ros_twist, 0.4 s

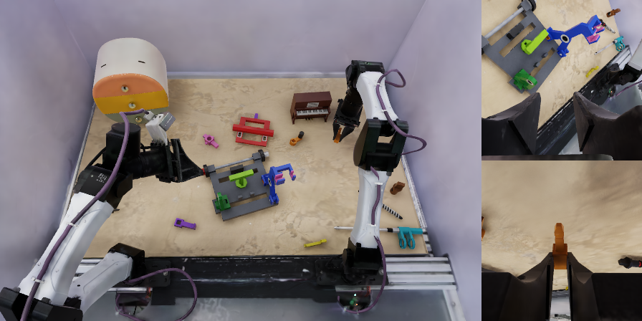R 428 -323 74, -8 4 -100, -40 -92 -1, 14. L 211 127 252, 47 -73 -50, -40 -67 62, 38. Camera -162 13 966, 49 -1 -87, -1 -100 0

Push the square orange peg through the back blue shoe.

right_twist: {linear: {x: -0.042, y: 0.035, z: -0.004}, angular: {x: 0.00, y: -0.15, z: 1.18}}
right_gripper: {position: 0.000}
left_twist: {linear: {x: 0.000, y: 0.000, z: 0.000}, angular: {x: 0.00, y: 0.00, z: 0.00}}
left_gripper: {position: 0.038}
